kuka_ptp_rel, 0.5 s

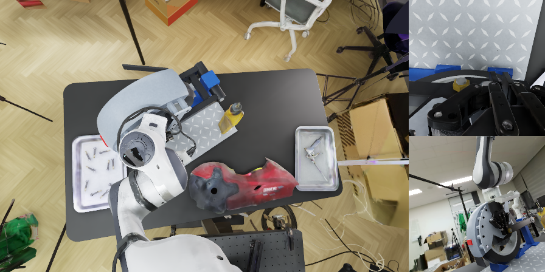R joints 29 19 -8 -125 -3 152 -3, 564 202 182, 16 -4 -99, -43 90 -11, 13. Camera 461 135 904, 15 -15 -98, -13 -98 13

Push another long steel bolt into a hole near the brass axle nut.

PTP_REL {A1 0.34, A2 -3.41, A3 -0.45, A4 -5.69, A5 -0.98, A6 2.38, A7 0.63}
GRIP(25.7)
